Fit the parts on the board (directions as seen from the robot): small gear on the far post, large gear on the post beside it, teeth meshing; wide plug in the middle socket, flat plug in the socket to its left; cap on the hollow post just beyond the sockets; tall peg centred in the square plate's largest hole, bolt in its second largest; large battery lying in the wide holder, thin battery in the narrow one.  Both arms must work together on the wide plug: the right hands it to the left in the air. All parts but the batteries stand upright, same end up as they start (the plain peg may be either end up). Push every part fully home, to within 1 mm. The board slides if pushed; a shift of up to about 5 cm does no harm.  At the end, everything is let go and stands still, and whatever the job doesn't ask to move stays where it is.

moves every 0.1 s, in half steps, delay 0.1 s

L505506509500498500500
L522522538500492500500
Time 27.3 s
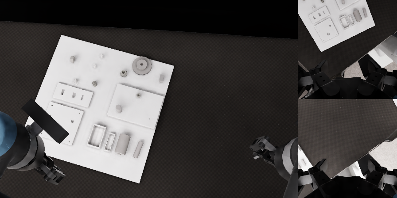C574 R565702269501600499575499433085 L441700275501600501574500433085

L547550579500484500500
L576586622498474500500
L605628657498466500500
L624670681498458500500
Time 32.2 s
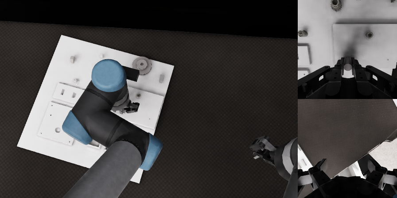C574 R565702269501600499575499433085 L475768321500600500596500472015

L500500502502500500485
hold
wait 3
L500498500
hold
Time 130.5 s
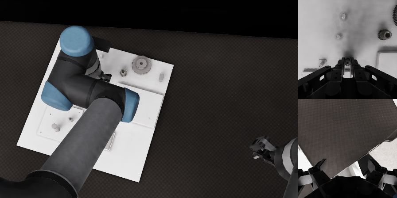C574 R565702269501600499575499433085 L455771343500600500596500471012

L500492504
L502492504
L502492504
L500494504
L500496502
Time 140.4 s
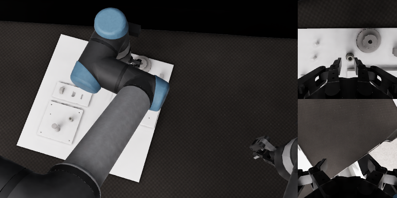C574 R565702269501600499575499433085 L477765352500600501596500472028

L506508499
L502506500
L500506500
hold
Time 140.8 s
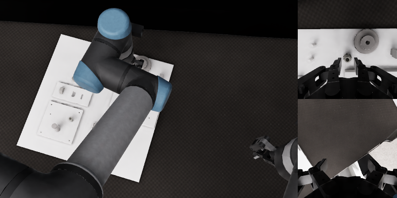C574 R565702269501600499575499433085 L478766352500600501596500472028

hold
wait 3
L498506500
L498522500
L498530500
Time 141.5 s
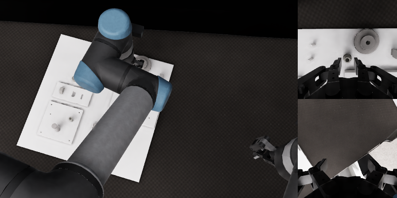C574 R565702269501600499575499433085 L478766352500600500596500472028

L498528500
L498522498
L498514498
L498508496
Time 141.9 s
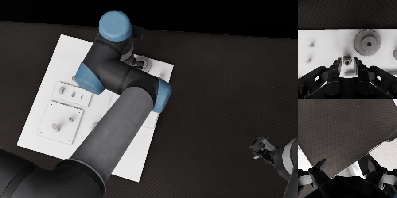C574 R565702269501600499575499433085 L478769352500600501596500471028

L498506496
L496504496
L498504496
L498504498
hold
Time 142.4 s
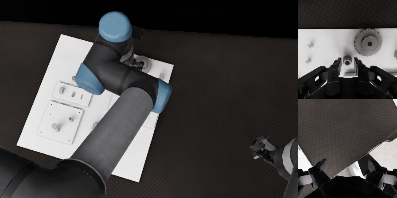C574 R565702269501600499575499433085 L478770352500600500596500472028

hold
hold
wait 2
L500498500500500500494
L500498500500500500494
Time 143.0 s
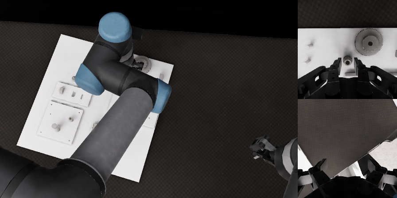C574 R565702269501600499575499433085 L478770352500600500596500472028

L500498500500500500494
hold
hold
hold
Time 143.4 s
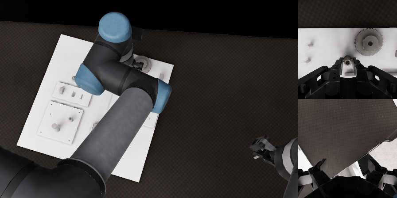C574 R565702269501600499575499433085 L478770351500600500596500472022

hold
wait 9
L500498502500500500478
L500498502500500500478
L500500502500500500478
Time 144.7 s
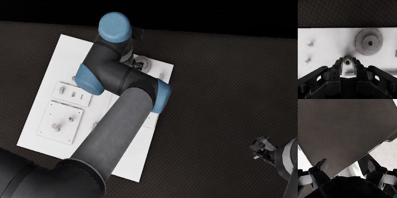C574 R565702269501600499575499433085 L478770351500600500596500472022

hold
L500500500500500500486
L500502500500500500486
L500502500500500500486
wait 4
L500496498
L500488498
L500488498
L500490498
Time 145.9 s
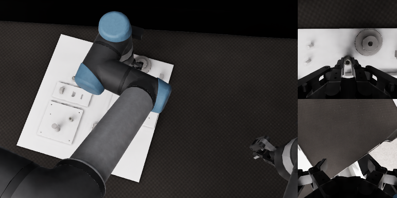C574 R565702269501600499575499433085 L478769352500600500596500472014

L500492500
L500494500
L500494500
L500494500
L500494500
L500496500
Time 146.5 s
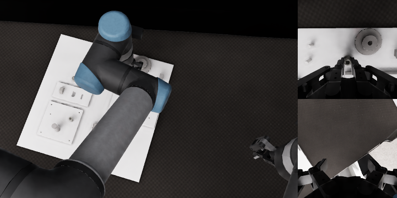C574 R565702269501600499575499433085 L478769351500600500596500472014

hold
hold
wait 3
L465488530506500497490
L397464582519500494490
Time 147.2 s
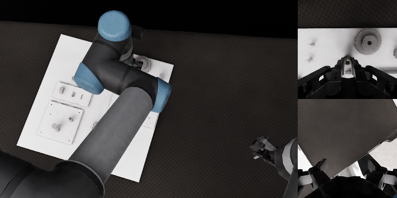C574 R565702269501600499575499433085 L478768352500600500596500472014

L359450607525500493490
L374456593523500493490
L407470565518500496490
L444484537510500497490
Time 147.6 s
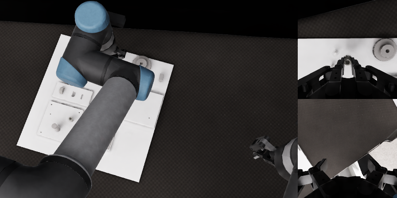C574 R565702269501600499575499433085 L463763363503599510596500472014

L472494517
L487500508
L494502505
hold
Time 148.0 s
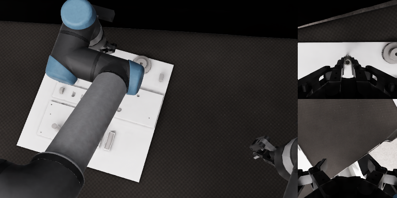C574 R565702269501600499575499433085 L460761365504599512596500472014

hold
L502504498
L504504498
L502502498
L502502498
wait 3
L502506498
L502510498
L502512496
L500514496
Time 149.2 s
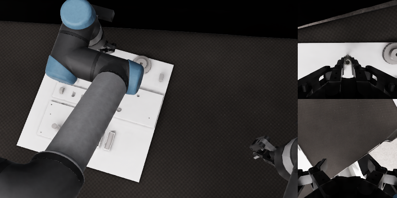C574 R565702269501600499575499433085 L460762365504599512596500472014

L500514498
L500512498
L500512498
L498512498
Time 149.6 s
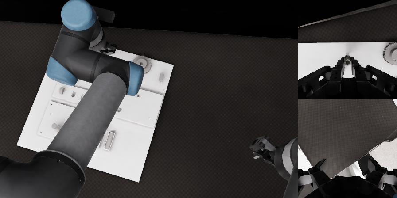C574 R565702269501600499575499433085 L460764365504599512596500472014

L498510498
L498510498
L498510498
L498508500
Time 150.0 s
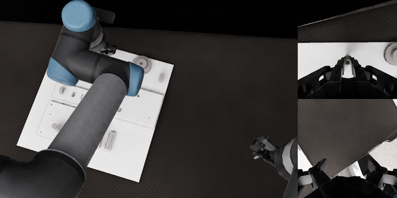C574 R565702269501600499575499433085 L460765365504599512596500472014

L498508500
L498506500
L500506502
L500506502
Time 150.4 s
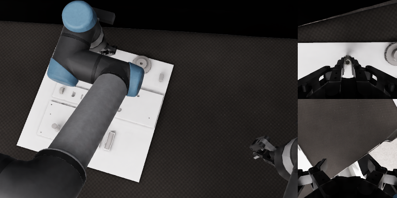C574 R565702269501600499575499433085 L460765365504599512596500472014

L500506504498500502490
L500504504496500502490
L501506506490500503490
L501504506486500504490
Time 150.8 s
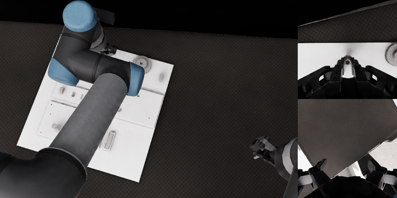C574 R565702269501600499575499433085 L460766365503599511596500472014

L500504504486500504490
L500504504484500504490
L500504504483500506490
L500502502486500504490
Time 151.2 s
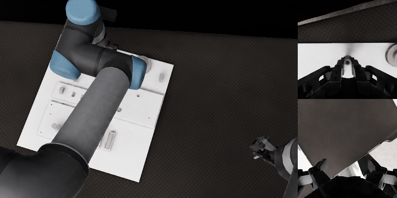C574 R565702269501600499575499433085 L460766366501600505596500472014

L498502502490500503490
L498500502494500503490
hold
hold
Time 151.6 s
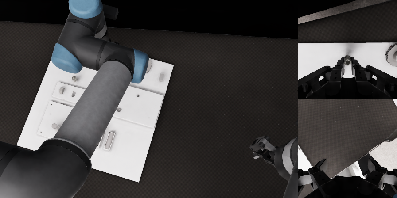C574 R565702269501600499575499433085 L460767366500600501596500472014

hold
hold
hold
hold
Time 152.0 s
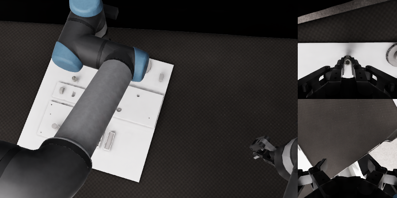C574 R565702269501600499575499433085 L460767366500600500596501472014

hold
L500504500
L500510500
L500514500
L500518498
L500516498
L500516498
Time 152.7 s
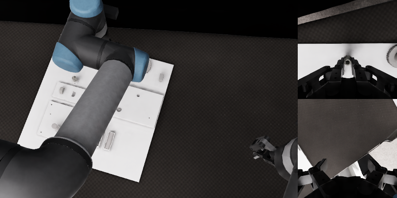C574 R565702269501600499575499433085 L460768366500600501596501472014

L500516498
L500514498
L500510498
L500508496500500500516
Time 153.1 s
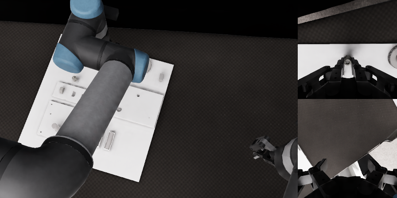C574 R565702269501600499575499433085 L460769366500600501596501472014

L500506496500500500516
L500502496500500500516
L500500498498500500516
L500492498498500500511
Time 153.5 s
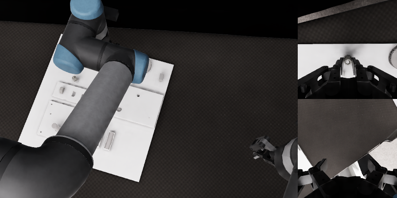C574 R565702269501600499575499433085 L460770366500600501596501472030

L500484498
L500478500500500498518
L500472502500500498518
L500474504502500498518
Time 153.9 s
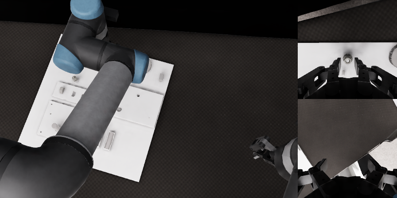C574 R565702269501600499575499433085 L460769365499600499596500472030

L500476504502500500518
L500480504502500500506
L500482504
L500484504
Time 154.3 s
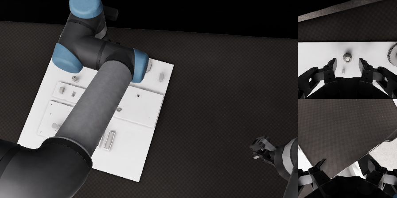C574 R565702269501600499575499433085 L460768365500600500596500472048

L502486504
L502486504
L502490504
L500494504
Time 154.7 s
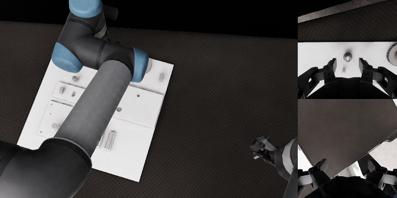C574 R565702269501600499575499433085 L460767366500600500596500472048

hold
hold
hold
hold
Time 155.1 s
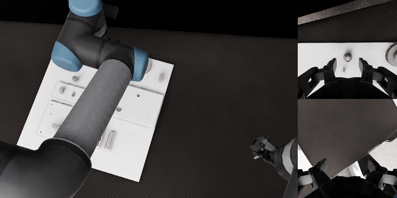C574 R565702269501600499575499433085 L460766366500600500596500472048

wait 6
L567502488
L690502458
L753500439
L723500442
L662500453
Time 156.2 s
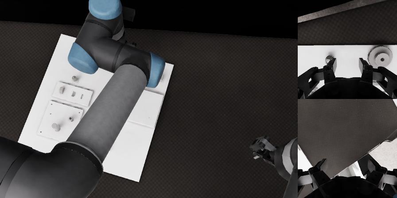C574 R565702269501600499575499433085 L481766362500600500596500472048

L593500469
L546500483
L521498490
L509498495
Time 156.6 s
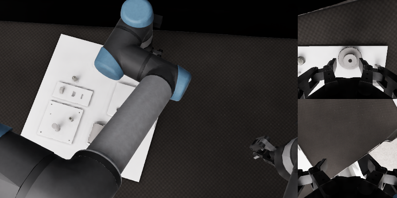C574 R565702269501600499575499433085 L492766359500600500596500472048

L504498496
hold
hold
hold
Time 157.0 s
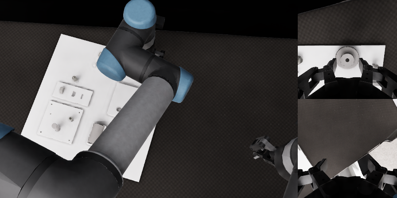C574 R565702269501600499575499433085 L492766358500600500596500472048

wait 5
L498508502
L500524502
L500532502
L500532500
L500526498
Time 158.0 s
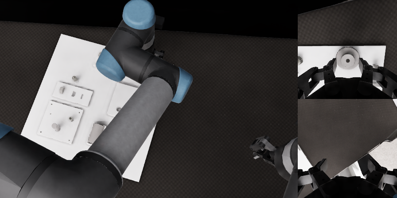C574 R565702269501600499575499433085 L492768359500600501596500472048

L500520498
L500514498
L500512498
L500510498
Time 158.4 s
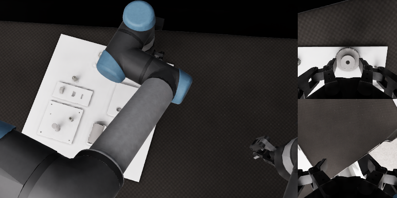C574 R565702269501600499575499433085 L492769359500600501596500472048

L500508498
L500504498
hold
hold
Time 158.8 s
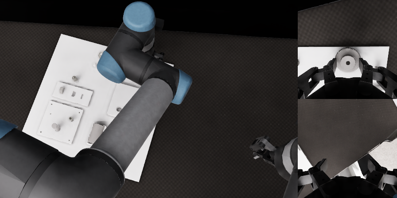C574 R565702269501600499575499433085 L492770358500600500596500472048

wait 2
L502498500500500500491
L500498502500500500491
L500498502500500500491
hold
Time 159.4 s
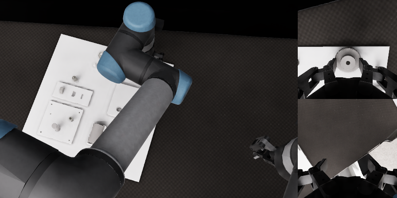C574 R565702269501600499575499433085 L492770358500600500596500472041

hold
hold
hold
hold
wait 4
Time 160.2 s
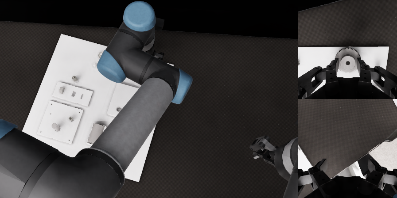C574 R565702269501600499575499433085 L492770359500600500596500472039

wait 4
L500500498500500500461
L500500498500500500461
L500500498500500500461
hold
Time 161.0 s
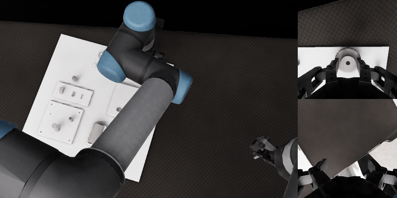C574 R565702269501600499575499433085 L492770359500600500596500472030

L500500498500500500470
L500500498500500500469
L500500498500500500469
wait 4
L500492498
L500482498
L500474498
L500466500
L502460500
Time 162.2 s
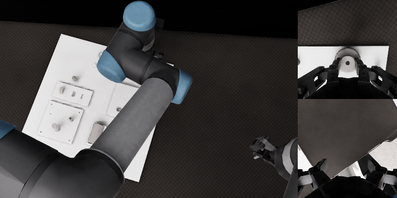C574 R565702269501600499575499433085 L492769358499600500596500471031

L502456502
L502462502
L502470504
L502478504
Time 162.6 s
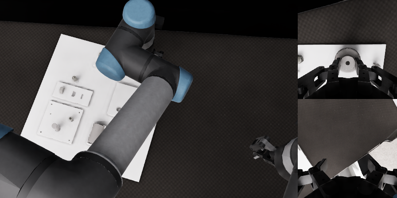C574 R565702269501600499575499433085 L492766358499600500596500471031

L502482504
L502486504
L502488504
L502490504
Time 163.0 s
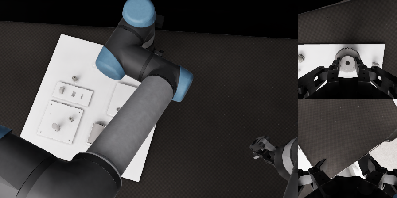C574 R565702269501600499575499433085 L492764358499600500596500471031

L502492502
L502494502
hold
hold
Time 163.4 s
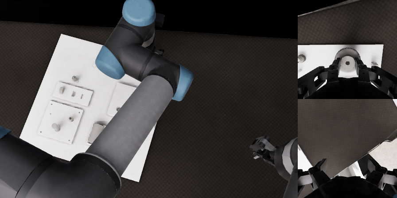C574 R565702269501600499575499433085 L492763359500600500596500472031

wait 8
L452502504504500498490
L347500503513500494490
L248498495521500492490
L268496493519500494490
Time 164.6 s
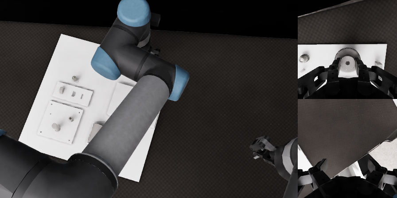C574 R565702269501600499575499433085 L483763359501600503596500471031

L274494482520500496490
L345496482514500496490
L400496485510500499490
L443498491
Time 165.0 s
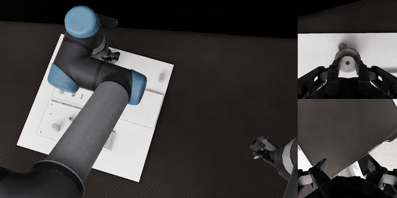C574 R565702269501600499575499433085 L458763358503599511596500471031

L471498495
L484498498
L490498497
L494498499
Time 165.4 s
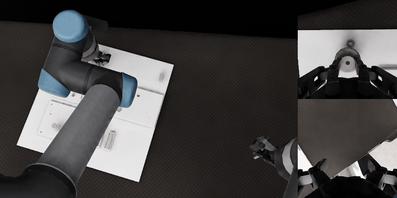C574 R565702269501600499575499433085 L455763357503599512596500471031

hold
hold
hold
hold
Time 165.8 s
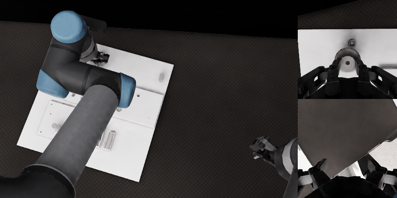C574 R565702269501600499575499433085 L454762357503599512596500471031

hold
L502504500
L502508498
L502510498
L502514498
L502514498
L502516498
L502516498
L502514500
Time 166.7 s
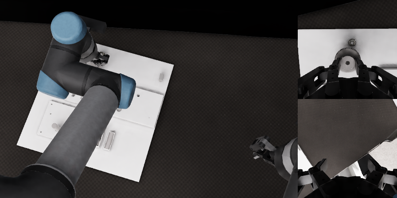C574 R565702269501600499575499433085 L454763357503599513596500471031

L502516500
L502516500
L502514498
L502514500
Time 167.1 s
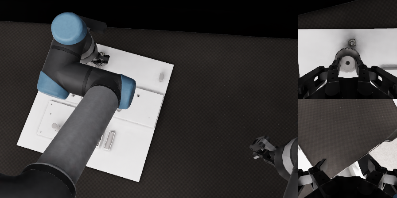C574 R565702269501600499575499433085 L455764357503599513596500471031

L502512500
L502512500
L502512502
L502512502496502500490
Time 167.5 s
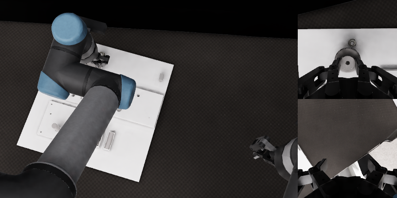C574 R565702269501600499575499433085 L455765357503599512596500471031

L502512504
L505512506490500503490
L505510506486500504490
L503510506484500504490
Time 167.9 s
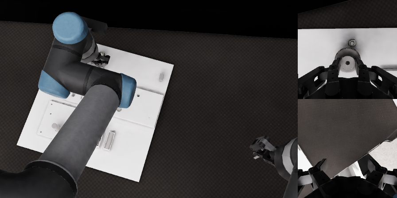C574 R565702269501600499575499433085 L455766357503599510596500471031

L503508506482500504490
L502508504480500504490
L502508504484500504490
L502506502490500503490
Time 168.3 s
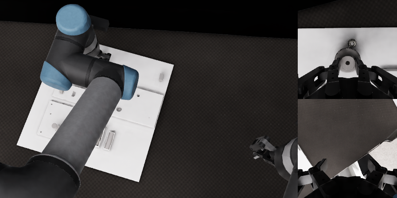C574 R565702269501600499575499433085 L455766358501600503596500471031

L502506502494500503490
L502506502
L502506502
L502506502
